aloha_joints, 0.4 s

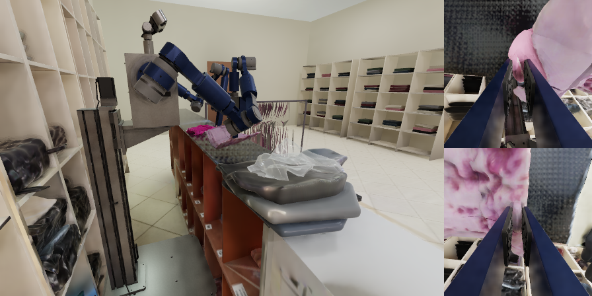R joints -40 99 -140 100 -135 132 67, 330 -141 113, 1 0 -100, 14 -99 1, 9. L joints -145 -89 143 -98 -71 116 -94, 349 124 117, -23 -20 -95, 22 -96 15, 11. Camera -55 -997 320, 34 90 -28, 94 -35 0
[-2.529, -1.553, 2.490, -1.714, -1.233, 2.024, -1.643, 0.13, -0.692, 1.726, -2.449, 1.750, -2.362, 2.309, 1.176, 0.10]

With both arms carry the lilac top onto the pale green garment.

[-2.542, -1.623, 2.492, -1.635, -1.190, 2.012, -1.595, 0.00, -0.693, 1.657, -2.437, 1.807, -2.313, 2.314, 1.209, 0.00]
